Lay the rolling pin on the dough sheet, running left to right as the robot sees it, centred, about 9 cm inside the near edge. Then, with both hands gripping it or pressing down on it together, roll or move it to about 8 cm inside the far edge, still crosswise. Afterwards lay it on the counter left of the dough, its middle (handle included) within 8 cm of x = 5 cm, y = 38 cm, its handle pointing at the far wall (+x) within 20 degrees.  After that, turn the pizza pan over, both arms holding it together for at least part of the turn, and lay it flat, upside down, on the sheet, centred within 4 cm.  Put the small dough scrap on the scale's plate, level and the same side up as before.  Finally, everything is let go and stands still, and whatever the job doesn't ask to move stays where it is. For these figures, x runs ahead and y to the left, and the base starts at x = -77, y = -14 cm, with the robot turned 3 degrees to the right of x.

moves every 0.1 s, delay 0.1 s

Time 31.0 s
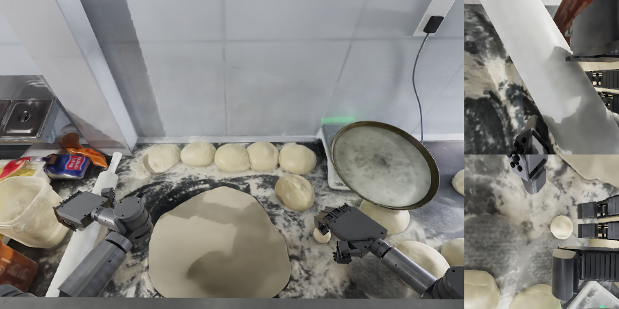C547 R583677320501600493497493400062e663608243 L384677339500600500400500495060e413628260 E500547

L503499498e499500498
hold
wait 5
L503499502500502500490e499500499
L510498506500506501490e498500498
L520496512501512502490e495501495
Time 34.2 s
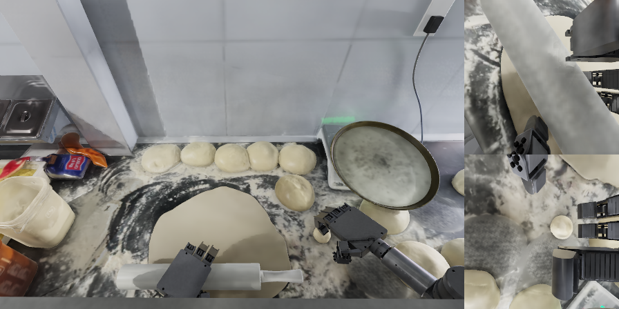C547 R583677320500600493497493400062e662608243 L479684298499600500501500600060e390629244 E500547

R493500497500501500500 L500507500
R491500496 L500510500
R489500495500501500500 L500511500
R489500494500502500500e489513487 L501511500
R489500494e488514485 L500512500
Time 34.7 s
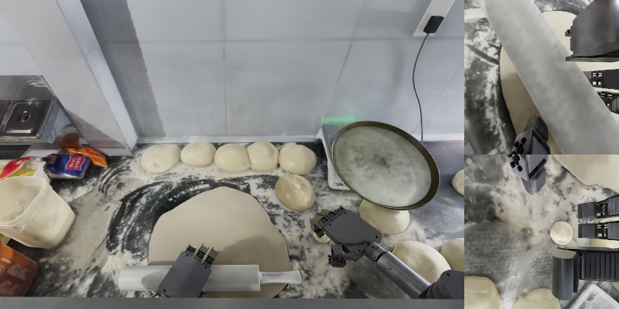C547 R578677318502600494495494400062e659612241 L479689298499600500501500600060e392630244 E500547

R488500494 L500512500
R488500494499501501500 L500511500
R488500494500502501500 L500510500
R488500494e486512486 L500508500
R488500494500501500500e485512486 L500505500500499500504
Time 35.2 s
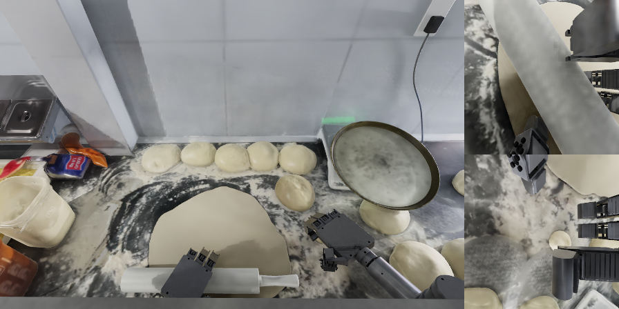C547 R572678314501600494493494400062e653618236 L479695298499600500501500600060e395630244 E500547

R488500494499502500500 L500502500500499500517
R488500494 L501500500500500500517
R488500495500502501500 L500500500500500500530
R489500495e484510484 L500500500500500499515
R489500494e483509483 L500500500500500499510
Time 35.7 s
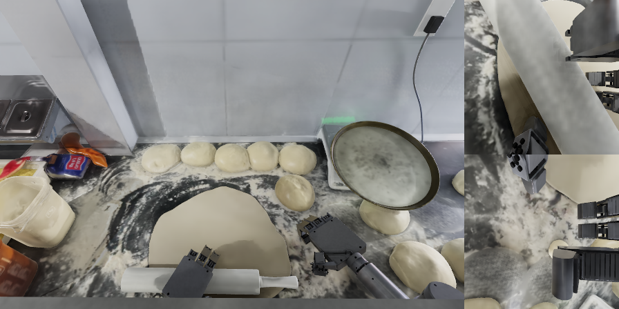C547 R566678312501600494490494401062e646623231 L479695298500600500501500600078e396630244 E500547

R488500494500501501500 L499500500500500500505
R488500494500502500500
R488500494
R488501494
R489500495500502500500e481506483
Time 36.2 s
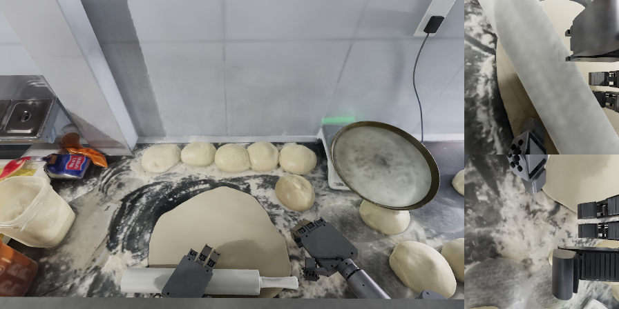C547 R559678308500600494488494401062e637627224 L479695298500600500501500600082e396630244 E500547

R489500495e478506480
R488500494
R488500494499501501500
R488501494500502501500e481503485
R489502494e478503481
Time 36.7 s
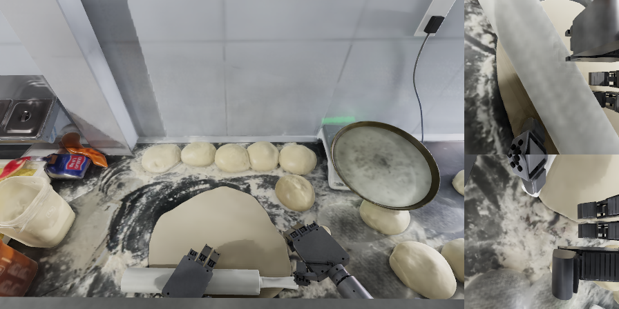C547 R553678306499600493486493401062e629630219 L479695298500600500501500600082e396630244 E500547

R489502494500501500500
R489502495
R489502495500501500500
R493501497e484499487
R494501497500501500500e483499486
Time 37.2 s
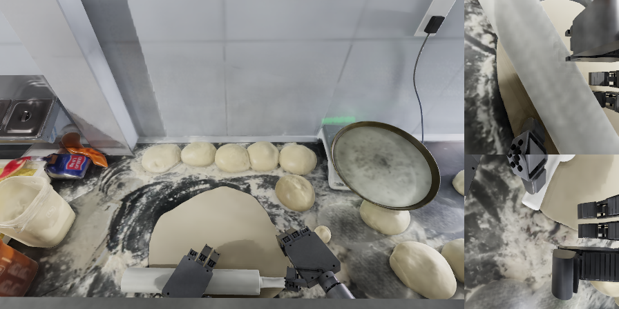C547 R548680303500600494484494402062e620631212 L480695298500600500501500600082e396630244 E500547

R492501496
R493501496
R494501497500501500500
R494501497e484498489
R494501497e484497488
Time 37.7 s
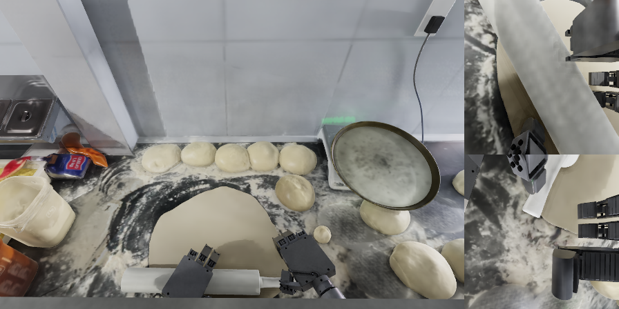C547 R544680302500600494483494402062e615630208 L480695298500600500501500600082e396630244 E500547

R495500497499501500500
R495500498
R495501498
R496501498
R496500498500501500500e489496491
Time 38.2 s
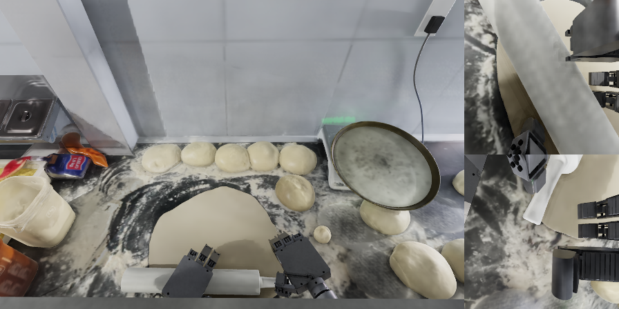C547 R542681300500600493481493402062e609629204 L480695298500600500501500600082e396630244 E500547

R496500498e488496490
R496500498
R498500499
R498500499
R497500499
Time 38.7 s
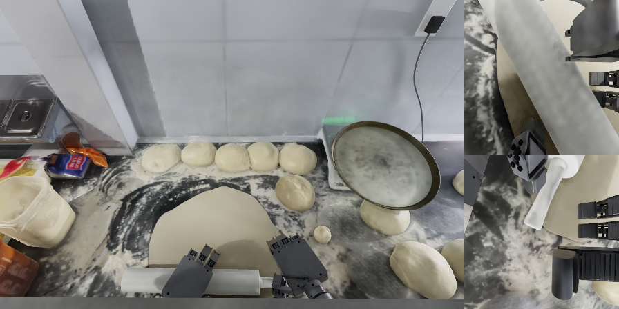C547 R541681300500600493481493402062e606629202 L480695298500600500501500600082e396630244 E500547

R498500499e491496493
R498500499e491496492
R497500498
R498500499
R498500499500501500500
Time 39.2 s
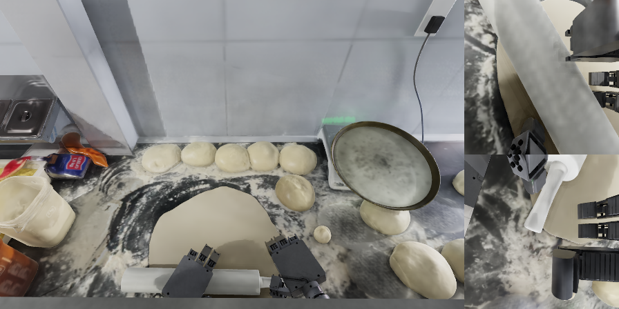C547 R540682299500600493481493402062e603628200 L480695298500600500501500600082e396630244 E500547

R498500499
R498500499
R498500499
R498500499
R498500499e493496495
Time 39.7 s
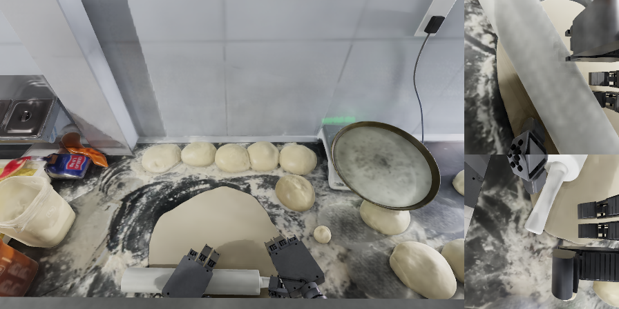C547 R539682299500600493479493402062e601627199 L480695298500600500501500600082e396630244 E500547

Re494497495
hold
hold
hold
R500506499
R499511497500500498500
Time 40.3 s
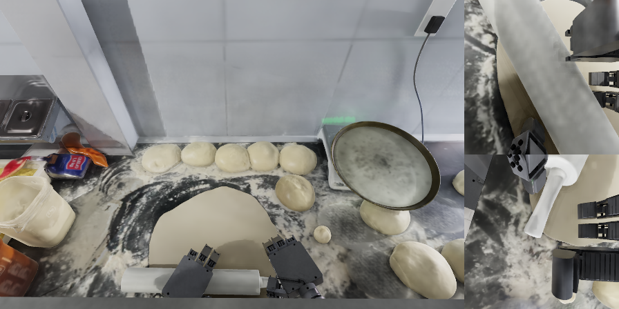C547 R538683298499600493480493402062e599627198 L480695298500600500501500600082e396630244 E500547

R500513497500501496500
R499513498499501497500
R500508499
R500508499500500498500
R499511498
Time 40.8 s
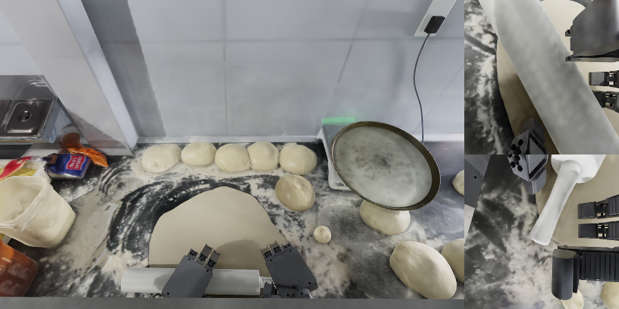C547 R537689296504600492479493402062e596626199 L480695298500600500501500600082e396630244 E500547

R499512497500500497500 L500500500
R500509499
R499509499499500498500
R499512498499500497500
R499510498
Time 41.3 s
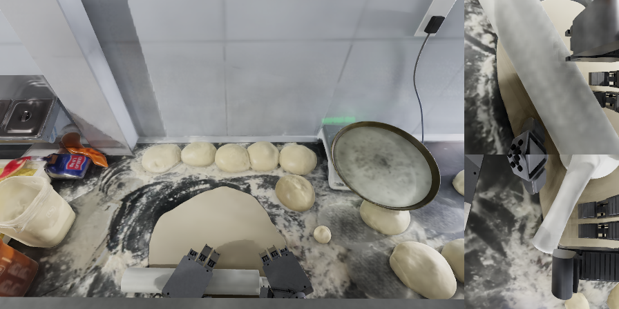C547 R536696295509599490479492403062e595627200 L480695298500600500501500600082e396630244 E500547

R500503500500500499460 L500500500500500500460
R501500500500500499460 L500500500500500500460
R500500500500500500492 L500500500500500501475
R500500500500500500487 L500499500500500500475
L500499500500500500475
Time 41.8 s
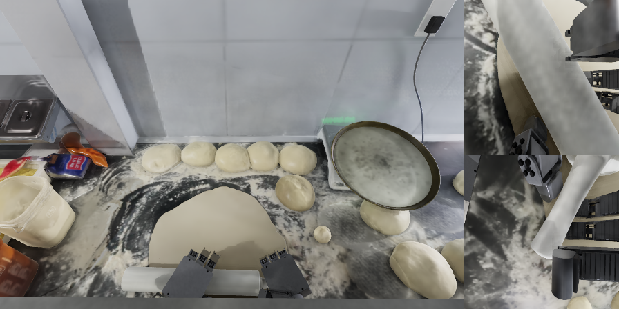C547 R537697295510599490479493403019e594627201 L480696298500600500501500600062e396630244 E500547

hold
hold
R500499502 L500500502
R499499504 L500500504
R499500508 L499500508
R499500511 L499499511
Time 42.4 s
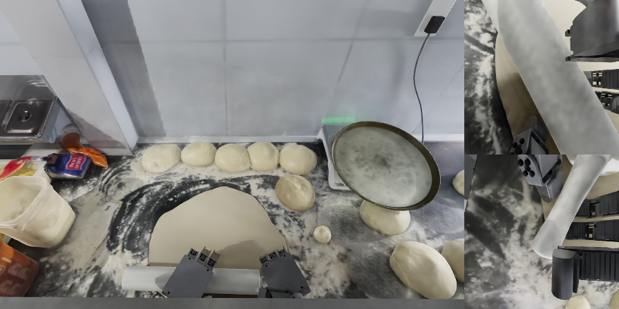C547 R537697297511599490479493403019e593628202 L480696299501600500501500600063e396630245 E500547

R499499512 L499499512
R499499513 L499499513
R498499513 L499499513
R498499513 L499499513
R499499513 L499500513
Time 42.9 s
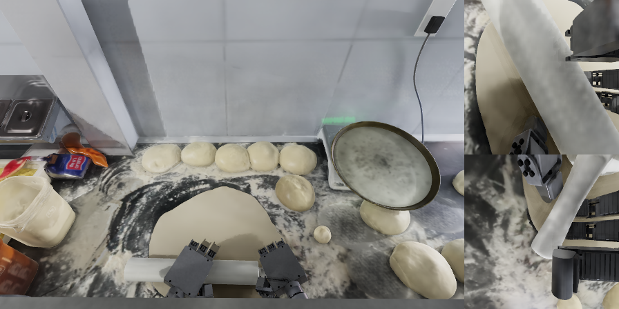C547 R536697303511599491479493402019e591629207 L479696306500600500501500600063e396630248 E500547

R499499513 L499500514
R498500513 L500499513
R498499514 L499499513
R499499513 L499499513
R499499513 L499499513
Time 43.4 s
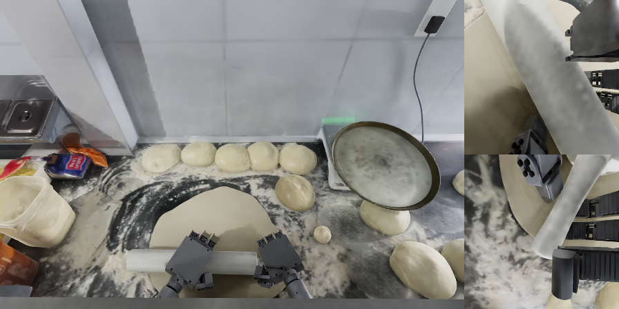C547 R536697310511599491479493402019e590631212 L479696313500600500501500600063e396629252 E500547

R498499513 L499499513
R498500513 L499499514
R499499513e503504514 L499499514
R499499513e503503514 L500499513
R499500513 L499499513
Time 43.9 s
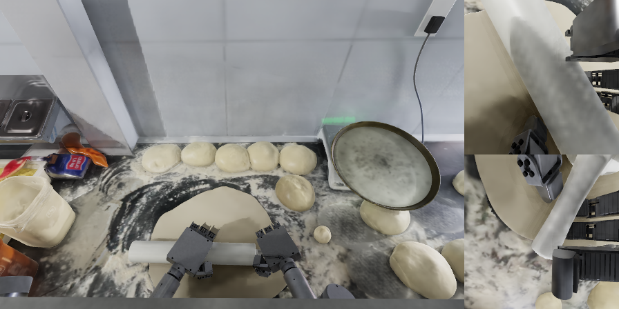C547 R535697318510599491479493402018e589632219 L478696320500600500501500600063e396628256 E500547

R498499513 L499499513
R499499514 L499499513
R499500513 L499499513
R499499513 L499499514
R499499513 L499499514
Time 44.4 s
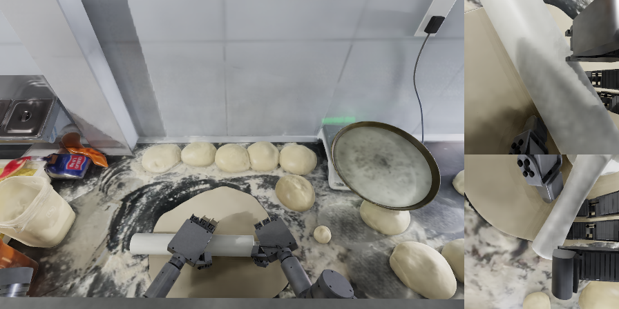C547 R534697324510599491479493402018e589633225 L477696327500600500501500600062e397627259 E500547

R499499513 L499499513
R499499514 L499499513
R499499514 L500498514
R499499513 L499499513
R499499513 L499499513
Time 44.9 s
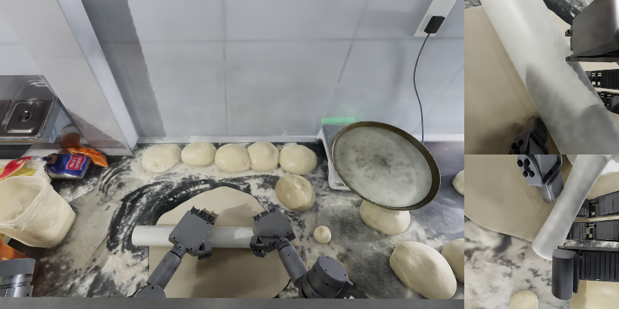C547 R533697332510599491479493402018e588633232 L477696334500600500501500600062e398626263 E500547

R499500513 L500499514
R499500513 L499499514
R499499513 L499498513
R499499513 L499498513
R499499514 L499499513
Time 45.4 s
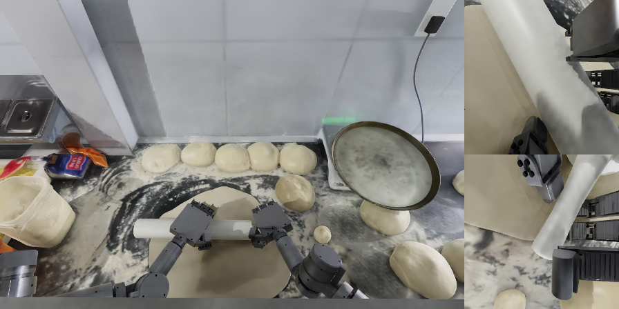C547 R533697339510599491479493402018e586633239 L476696341500600499501501600062e400624267 E500547

R499499514 L499499514
R500499513 L499499514
R499499513 L500498513
R499500513 L499498513
R499499513e501497516 L499499514
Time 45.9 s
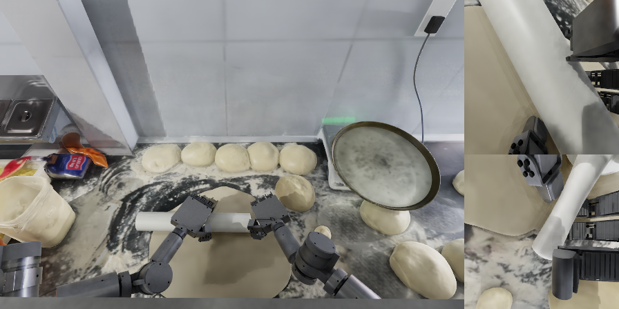C547 R532697346510599490479493402018e585632246 L476696348500600499501501600062e403623270 E500547

R499499514e502497516 L499499514
R500499514 L500498513
R499499513 L500499513
R499500513 L499499514
R499499513 L499498513
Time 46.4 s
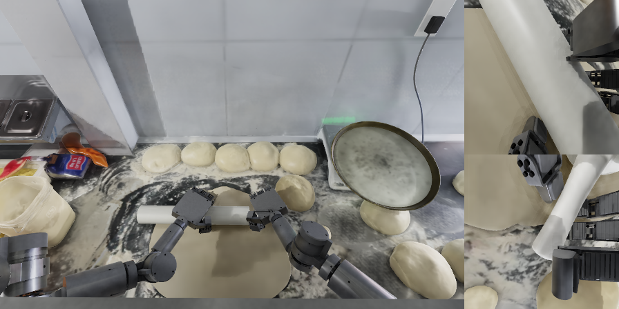C547 R532697353510599490479493402018e585630254 L475697356500600499501501600062e406620274 E500547

R499499514 L499498513
R499499514 L499499514
R500499513 L500499514
R500499513 L500499513
R499499513 L500499513
